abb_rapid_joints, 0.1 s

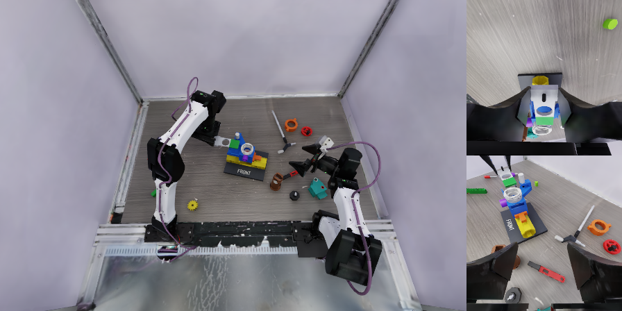R joints -18 50 22 7 -65 -19, 266 -231 175, 65 74 -15, 75 -66 1, 88. L joints -28 120 118 -88 -14 -103, 367 124 152, 11 21 -97, 97 -25 6, 48. Camera -164 11 956, 49 2 -87, -1 -100 -3
T_ROB_R: MoveAbsJ [-17.8,50.0,22.3,7.4,-64.7,-19.3], vmax, fine, tool0;
T_ROB_R: g_MoveTo 88.1;
T_ROB_L: MoveAbsJ [-27.7,120.0,118.1,-87.6,-14.2,-103.1], vmax, fine, tool0;
T_ROB_L: g_MoveTo 47.7;

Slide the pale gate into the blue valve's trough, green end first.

T_ROB_R: g_MoveTo 89.2;
T_ROB_L: MoveAbsJ [-27.6,121.6,117.3,-88.4,-15.2,-103.2], vmax, fine, tool0;
T_ROB_L: g_MoveTo 3.7;
